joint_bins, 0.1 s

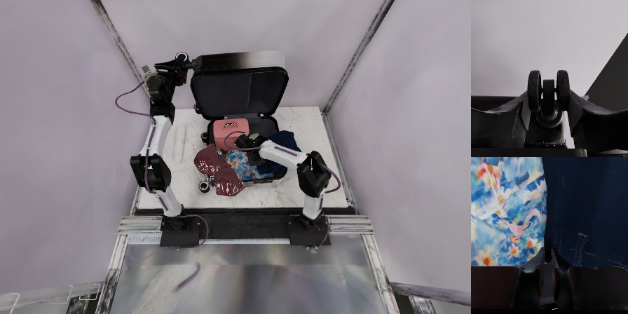R joints 45 108 84 -55 24 37, 290 -75 98, 42 -15 -90, 8 -98 20, 9. L joints 1 104 101 18 9 -89, 561 249 494, 95 -15 26, -26 -2 96, 47. Camera -169 13 963, 50 3 -87, 0 -100 -3

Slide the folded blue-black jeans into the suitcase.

128 128 128 128 128 128 0 128 128 128 128 128 128 111
